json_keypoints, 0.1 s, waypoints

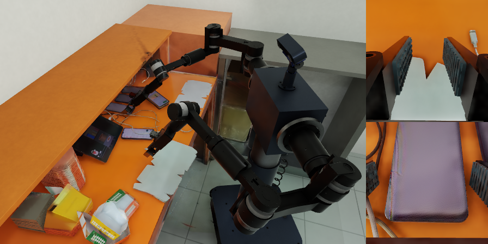R 760 -399 15, 66 -24 -71, -34 -94 0, 84. L 615 30 101, 52 -24 -82, -41 -91 0, 32. Base. Camera 533 811 945, -7 -75 -66, -100 9 0
{"right": {"points": [681.3, -370.6, 100.9, 778.1, -350.5, 15.5, 742.9, -447.8, 15.3]}, "left": {"points": [553.1, 58.5, 199.8, 604.5, 6.8, 101.1, 625.8, 53.7, 101.0]}, "base": [0.0, 0.0, 0.000]}

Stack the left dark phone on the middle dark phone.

{"right": {"points": [680.6, -371.6, 98.4, 777.5, -349.8, 13.2, 743.3, -448.5, 13.1]}, "left": {"points": [552.6, 58.4, 199.5, 604.0, 6.0, 101.0, 626.0, 54.2, 101.0]}}
